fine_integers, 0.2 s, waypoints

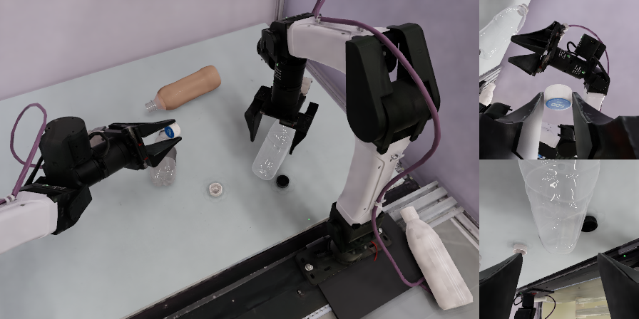R 265 -276 92, -8 9 -99, -77 -64 1, 85. L 307 -61 195, 40 -88 -26, 55 0 84, 29. Camera -119 -2 700, 50 -25 -83, -44 -90 0
26453,-27646,9175,-27990,13144,1774,8530,30664,-6109,19470,16340,8384,-681,2945

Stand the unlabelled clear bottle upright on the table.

27051,-28265,9308,-27999,13583,1128,8612,30729,-5878,19041,16396,8635,-808,0
